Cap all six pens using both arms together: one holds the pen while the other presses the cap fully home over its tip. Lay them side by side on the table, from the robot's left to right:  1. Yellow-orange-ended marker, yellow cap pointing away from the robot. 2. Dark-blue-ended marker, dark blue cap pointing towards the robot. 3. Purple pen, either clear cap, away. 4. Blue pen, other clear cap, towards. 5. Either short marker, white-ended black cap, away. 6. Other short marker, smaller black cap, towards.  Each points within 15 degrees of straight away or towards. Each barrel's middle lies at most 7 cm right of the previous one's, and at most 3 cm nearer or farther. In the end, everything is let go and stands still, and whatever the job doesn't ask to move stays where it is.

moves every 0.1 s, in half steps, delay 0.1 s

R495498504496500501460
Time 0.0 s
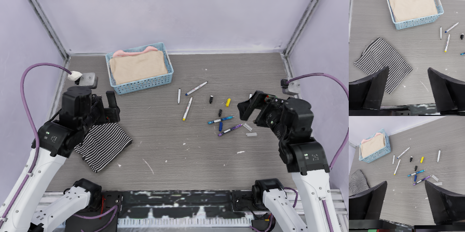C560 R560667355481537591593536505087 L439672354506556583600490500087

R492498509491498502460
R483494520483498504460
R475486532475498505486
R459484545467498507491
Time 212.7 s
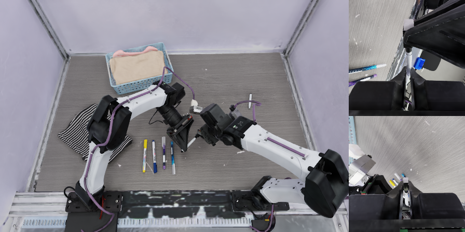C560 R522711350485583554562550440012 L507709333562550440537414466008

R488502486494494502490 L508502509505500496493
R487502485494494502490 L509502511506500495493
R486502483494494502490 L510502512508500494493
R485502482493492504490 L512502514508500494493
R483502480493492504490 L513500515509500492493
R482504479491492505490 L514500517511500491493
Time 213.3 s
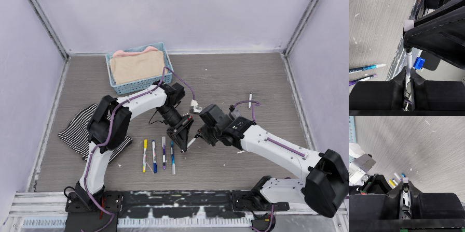C560 R522711350485583554563550440012 L507709333562550440537414466008

R481504477490490506490 L515500518511500491493
R479504476490490506490 L517500520512500490493
R477504472488488508490 L518500521511500488493
R475504471488488508490 L518500524512500487493
R474504469486488509490 L519500526514500486493
R473504468486486509490 L522500526514500486493
R473504468486486509490 L522500523514500486493
R473504468486488509490 L522500523514500486493
R477504472488490508490 L519498523512500487493
R477504472488490508490 L519498523512500487493
R477504472488490508490 L521498522512500487493
R477504472488490508490 L521498522512500487493
R478504474488490508490 L521498522512500487493
R478504474488490508490 L519498523512500487493
R478504474488490508490 L519498523512500487493
R478504474488490508490 L519498523512500487493
R478504474488490508490 L519498523512500487493
R479504476488490508490 L519498523512500487493
R478504474488490508490 L519498523512500487493
R478504474488490508490 L519498523512500487493
R478504474488490508490 L519498523512500487493
R479504476488490508490 L519498523512500487493
R483502480491492505490 L517500517511500491493
R488502486494494505490 L513500512508500494493
R495500494497498503490 L508500506505500496493
R498500501498502501490 L504500502502500499493
R505498506500504500490 L502500499498500501493
R510498512502506499490 L499502496497500503493
R508498509
R506498508 L499502498
R506498508500504500514
R506498508500504500514
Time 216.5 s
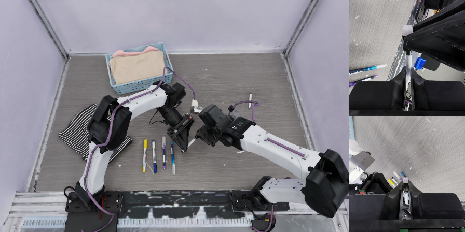C560 R521711349484583553563550441012 L508710333562550440537414465008

R506498508500504500513
R512498514505508496500 L495498491494500505493
R521488516508510494500 L490498485489500509493
R525478511508510494500 L490498485489500509493
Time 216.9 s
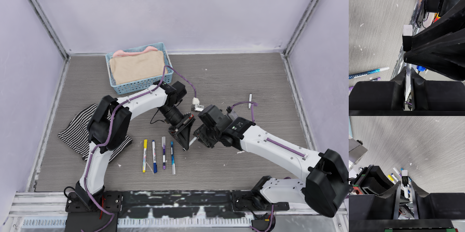C560 R519711347480584550564550441024 L509710334564551442534414461008

R531452505506508492500 L488498486489500509493
R532424504508508491500 L491500489491500508493
R531410531507502484500 L494502492494500508493
R536412556506498476500 L498504494498500510493
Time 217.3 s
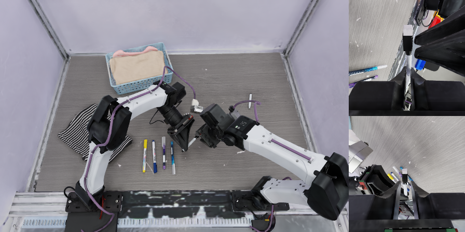C560 R521706346481585549564549441024 L508709333562551440536414465008

R542432569503494469500 L499506496499498508493
R553460581497492463510 L497510497502498514493
R556476581495488463510 L496514495501498520493
R557480586493484464508 L496516493504498523493
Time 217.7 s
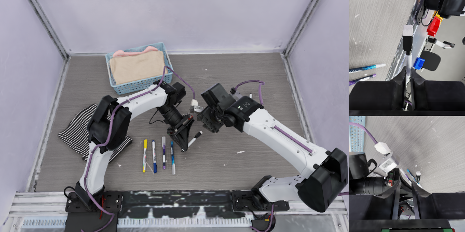C560 R523694356487586550570543444030 L508709333561551440539414466008

R544484562495486473500 L496514493504498520493
R544488562495486475500 L496514493504496523493
R549494564493484477500 L496514493506496526493
R556494581493484477500 L496514493509494532493
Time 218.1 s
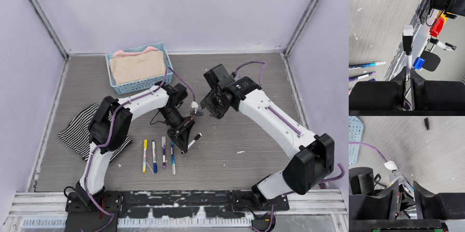C560 R528693366494589546578533447034 L508710332557556440546418467008

R550496568496488480500 L495512494508496525493
R553502563494488481500 L496508495510494528493
R557502562494486481500 L494506500512492529493
R563502578494486481500 L495508497513490534493
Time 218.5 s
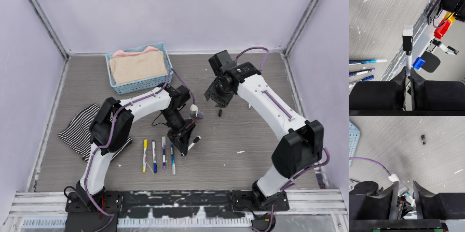C560 R534693376498591542583525451034 L507713330551563441557424468008

R557506564497490484500 L496502498512492527493
R560512559496488485500 L497500500513492525493
R562514555494486487500 L497498503515490527493
R571512571496486485500 L494498502517488530493
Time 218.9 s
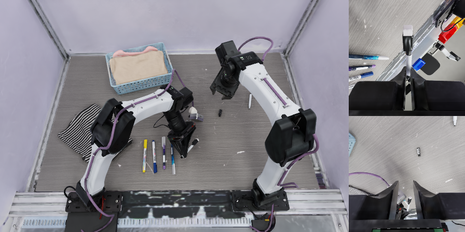C560 R541695385501592539587518455034 L507715329544570444567433469008

R562510558497490487500 L497494503517490523493
R568518553494490487500 L495494504518488524493
R570520548494488487500 L494494505519486526493
R577522560495488488500 L494496505522484529493
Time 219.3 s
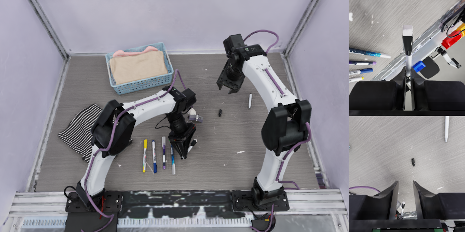C560 R548698393503593536590513459034 L506716328537577448576443470008

R567520548497490490500 L497494505519488523493
R571524544495492488500 L497496505521488522493
R573524543497490490500 L495496510522486523493
R579528554497488490500 L496498511525482526493
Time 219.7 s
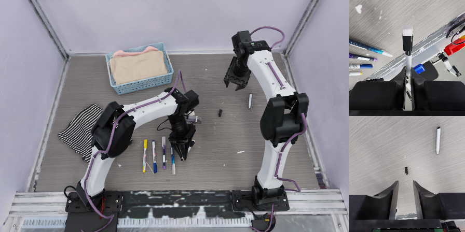C560 R557703399504595532592509463034 L506718328530583453584454471008

R566526541496490493500 L496494511521486519493
R576532540495492491500 L498494513522484520493
R576532538496490493500 L497494515525482521493
R584536544498488491500 L497496515528480524493
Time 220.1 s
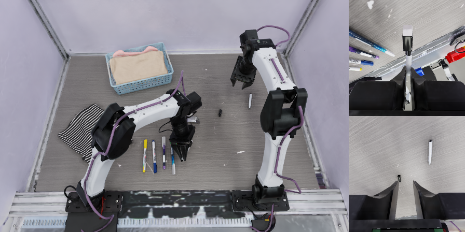C560 R565708405505595529594505467034 L505719328523588459590465474008

R568530534499492493500 L499492514524484516493
R574536532499492493500 L500494516527482516493
R574538535501492492500 L500496521528480518493
R582544541502492493500 L500500521531478521493
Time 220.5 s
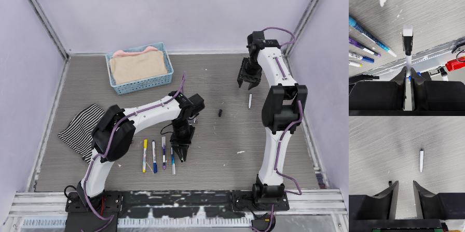C560 R574714407505597525596502471034 L505720328516592466594475478008

R576556540502492493500 L501502523537474522493
R575558533503494495500 L502504527539472522493
R561544529506494495500 L502500527537474516493
R543536524506496495500 L500508531537472516493
